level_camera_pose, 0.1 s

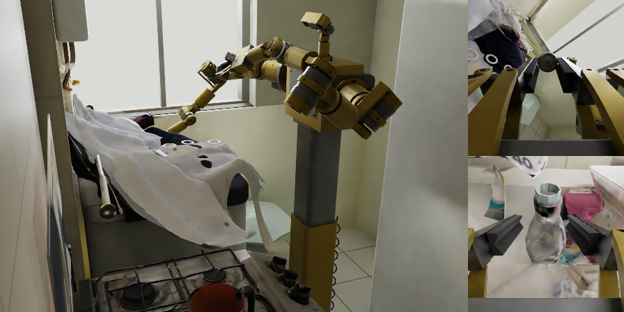R -547 872 2372, -84 46 -30, -35 -3 94, 66. L -47 316 1824, -46 33 82, 40 -75 53, 27. Camera 854, 0 34 94, 100 0 0
R363718843416546470465497594066 L488579706454533582540425553027

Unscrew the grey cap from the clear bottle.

R363718843416546470465497594072 L488579706454533582540425553000
